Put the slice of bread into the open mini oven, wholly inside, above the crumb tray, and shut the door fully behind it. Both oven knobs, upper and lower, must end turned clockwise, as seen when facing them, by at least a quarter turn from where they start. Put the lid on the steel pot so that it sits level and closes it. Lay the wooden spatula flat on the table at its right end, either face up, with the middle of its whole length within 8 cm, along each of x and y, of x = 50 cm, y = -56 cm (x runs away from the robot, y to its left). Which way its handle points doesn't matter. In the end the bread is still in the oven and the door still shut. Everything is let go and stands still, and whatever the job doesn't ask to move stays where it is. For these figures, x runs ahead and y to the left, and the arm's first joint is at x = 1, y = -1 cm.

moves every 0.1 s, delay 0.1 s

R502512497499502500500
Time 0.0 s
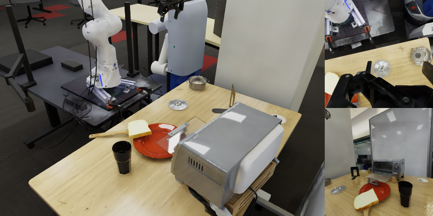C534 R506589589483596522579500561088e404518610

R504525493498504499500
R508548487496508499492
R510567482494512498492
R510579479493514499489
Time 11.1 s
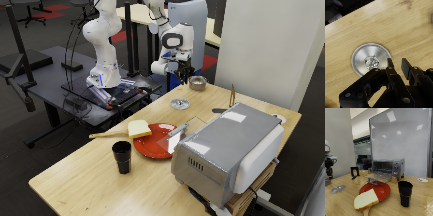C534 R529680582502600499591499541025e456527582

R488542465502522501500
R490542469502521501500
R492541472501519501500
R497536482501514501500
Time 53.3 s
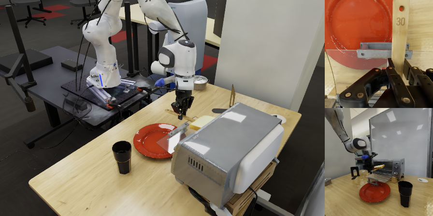C534 R523674486497600492571508570021e463538563

R548519447
R545519450498500504490
R541520454496500506490
R534519462492500510490
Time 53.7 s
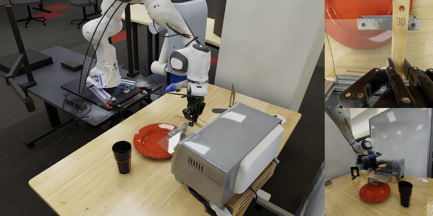C534 R534674474495599489570511570021e470548558

R527519468488500513490
R520518474485500516490
R517516480483500518490
R515515482482499519490
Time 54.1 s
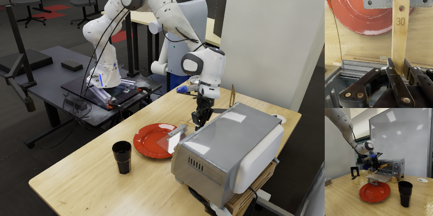C534 R538675467481595477568530567021e478557559

R513514483481499519490
R507514480484499516490
R501515477487499513490
R492515472492499508490
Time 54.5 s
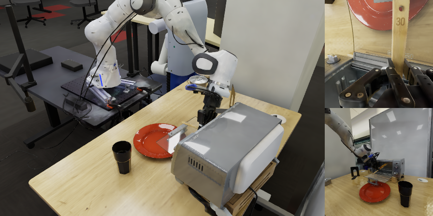C534 R539675464466586462562551560021e484564563

R485515469496499505490
R481514469499499503490
R480514470
R481514471501497501490
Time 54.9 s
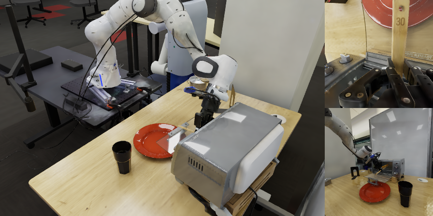C534 R532674456461583459561556556021e485567562

R482516471501495500490
R483516474501495500490
R481517477502495499490
R478516494504494498490
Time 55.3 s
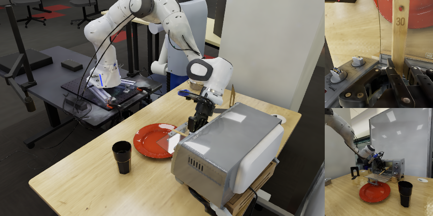C534 R525674448461582459562557554021e483566559

R475514510506494496490
R471509527508494495490
R468504540509495493490
R465500550511495491490
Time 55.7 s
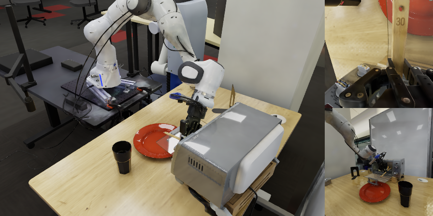C534 R517675449464584461563554556021e479560559

R462499557513495489490
R458500563515495486490
R456501567517495484490
R455501569518495482490
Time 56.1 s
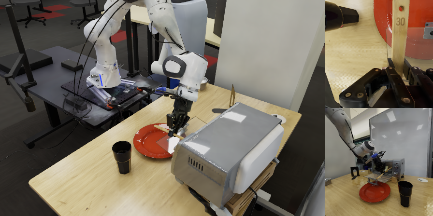C534 R504674462471591469567542562021e470546561

R455499568518496481490
R460497561515496482490
R466496553513496483490
R476496542510496486490
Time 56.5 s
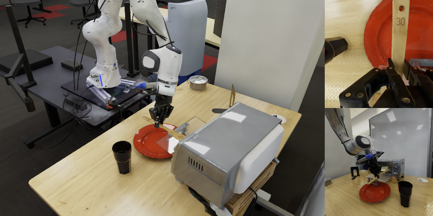C534 R490674479485598484571522567021e456534563

R484497532507497489490
R493498519504497492490
R500500510502497494490
R504502504500497495490
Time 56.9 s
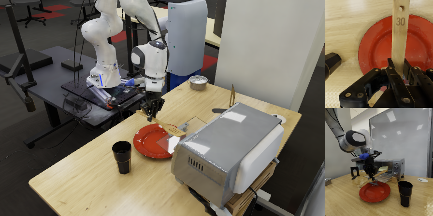C534 R485673486491599491572513568021e448528565

R505503501500497496490
R505503499500498497490
R504503498500498497490
R503503498499498497490
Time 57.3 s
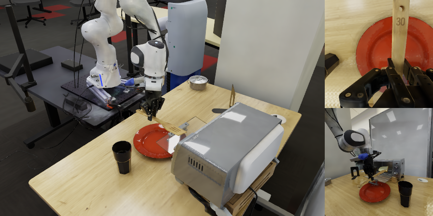C534 R485673487493599491571511569021e447528565

R501503498
R500503499
hold
hold
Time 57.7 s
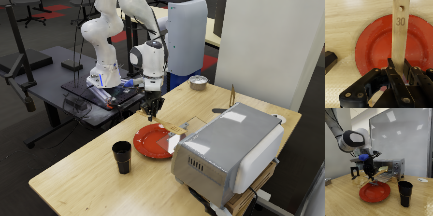C534 R485673487495599490571510570021e447528565

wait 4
R491495490501501501490
R482490481503501501490
R464479464505502501490
R449469450507502501490
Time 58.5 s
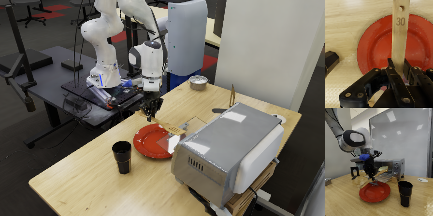C534 R482672483496599491571509570021e445528563

R441462441509503501490
R438458439509503501490
R440460440509503501490
R442464442509502501490
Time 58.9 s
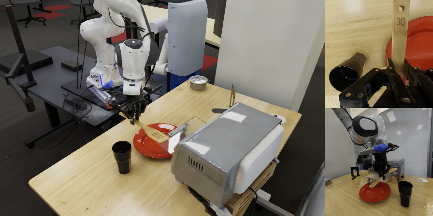C534 R463662465496600498574505568021e440528558

R443477441508502501490
R443489438507502502490
R442505436505503502490
R441517434504503503490
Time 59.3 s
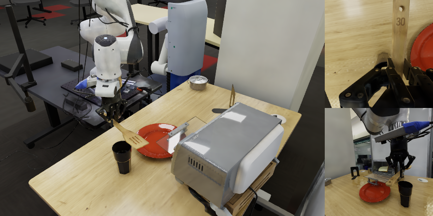C534 R444655448497600502575501566021e436532551

R441527434503503502490
R441533433503503502490
R449539440502502502490
R458543446502502502490
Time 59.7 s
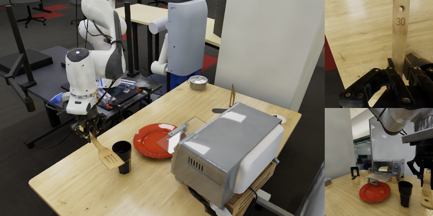C534 R425663431496600502578502563021e434543537

R474551460
R487556471
R497560481
R501562485
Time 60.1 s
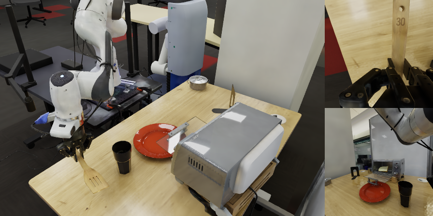C534 R418679424495600504579501562021e432556526

R502559487
R501555488
R500544489
R500533489
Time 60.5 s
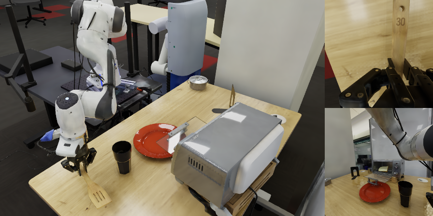C534 R418696423495600505579501562021e432567521

R500522489
R501514489
R501510490
R501509490
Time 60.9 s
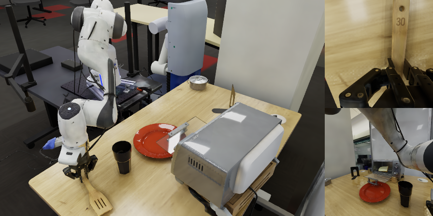C534 R418702423495600505578501562021e431572519

R501506491499500500524
R501504492499500500524
R501502492499500500524
R501501493500500500515
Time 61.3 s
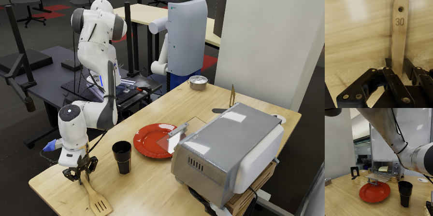C534 R418704422495600504579502562039e431573519

R501501493500500500506
R501502494
R501502496
R501502498
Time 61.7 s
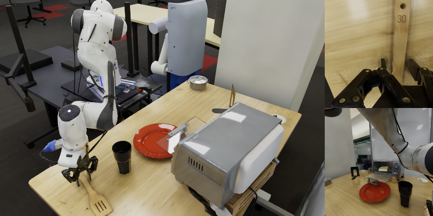C534 R418704421495600503578502562045e431574518

hold
hold
R500499502
R500499502
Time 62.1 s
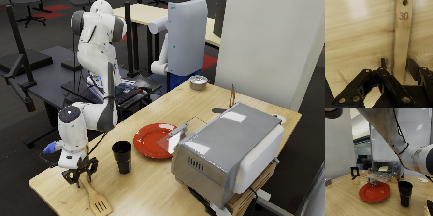C534 R418704420495600504578502562045e431575518

R499499502
hold
hold
hold
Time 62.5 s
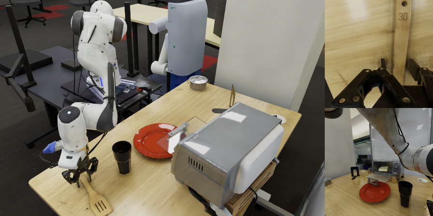C534 R418704420495600504578501562045e431574518

hold
R500492501
R500485501
R501471505499501499500
R501457510497502498500
R503448529494505493500
R505443548490508489500
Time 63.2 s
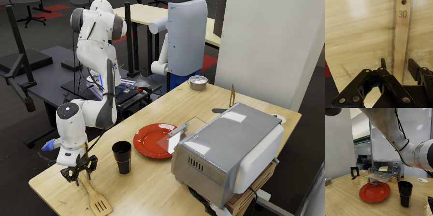C534 R418697419497600502579502561045e430568521

R513448565488512483500
R519453577489514480500
R527462585491518478500
R532468587493521477500
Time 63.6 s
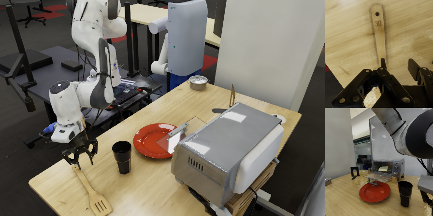C534 R424685432516598491588490547045e426550530

R534474587495523477500
R533477586496524477500
R530480583496524478500
R528482580497525479500
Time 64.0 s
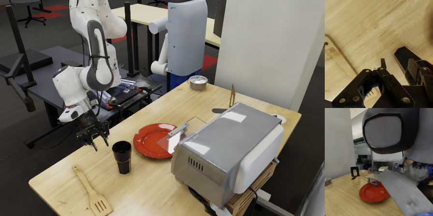C534 R439679451541589480590464524045e420537541

R530486572499523481495
R533490565502522482495
R543496552505518481483
R551501541507516480487
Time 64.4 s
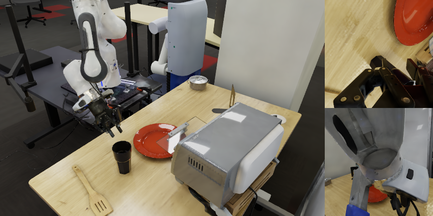C534 R453675466556577469581441502037e418531547

R556507530509514479476
R560512523510513479486
R554518519510512482478
R549521516511510485488
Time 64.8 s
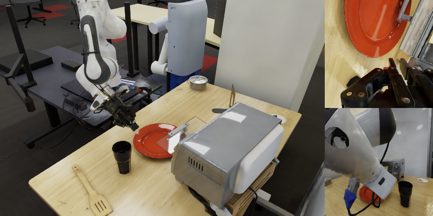C534 R474674471570562466562423487013e419532546

R536521512509508489487
R525520509508507493495
R511517508506505497500
R501515509505503500500
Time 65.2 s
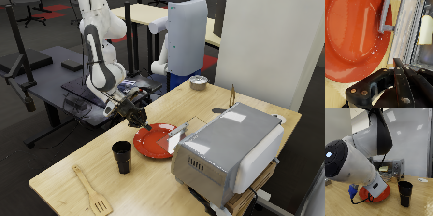C534 R486676471576555465551416479000e420536541

R495513510504502502500
R493512511504502503500
R492511512504502504500
R492511513504502504500
